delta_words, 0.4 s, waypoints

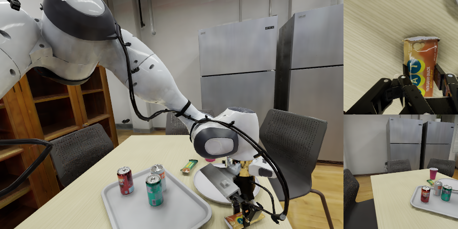R 172 453 431, -1 100 -1, -33 1 94, 38. Camera 474, -2 23 97, 100 10 0

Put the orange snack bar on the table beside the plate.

R right 1 down 2 near 1 tipaway 1 tipright 1 open 28
